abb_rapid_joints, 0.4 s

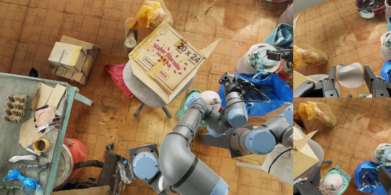R joints -73 -53 -111 -77 82 15, 371 -346 1246, 49 0 -87, -1 -100 0, 87. L joints -142 -105 -124 6 111 -1, 345 -230 1004, 70 -32 -64, -58 -78 -24, 46. Camera 148 244 2105, 16 -3 -99, -20 -98 0
T_ROB_R: MoveAbsJ [-72.8,-53.2,-111.5,-76.8,81.7,14.8], vmax, fine, tool0;
T_ROB_R: g_MoveTo 87.1;
T_ROB_L: MoveAbsJ [-142.0,-104.9,-124.1,5.6,110.6,-1.5], vmax, fine, tool0;
T_ROB_L: g_MoveTo 46.0;

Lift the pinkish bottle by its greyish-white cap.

T_ROB_R: g_MoveTo 87.2;
T_ROB_L: MoveAbsJ [-142.6,-92.0,-136.6,31.0,117.9,-6.0], vmax, fine, tool0;
T_ROB_L: g_MoveTo 6.3;
